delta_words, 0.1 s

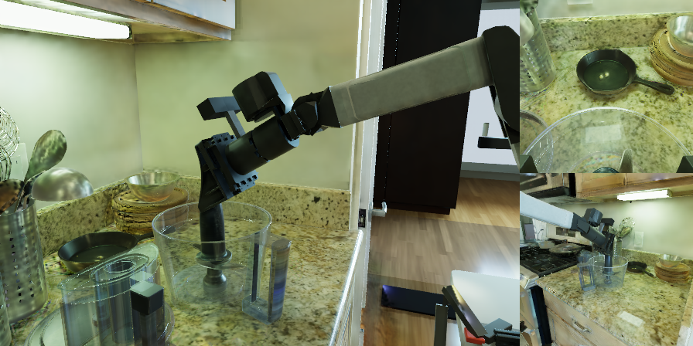R -85 211 641, -77 52 37, 44 0 90, 35. Camera 378, 0 24 97, 100 0 0

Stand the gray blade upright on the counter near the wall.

R right 8 up 77 near 4 tipaway 2 tipleft 4 close 35
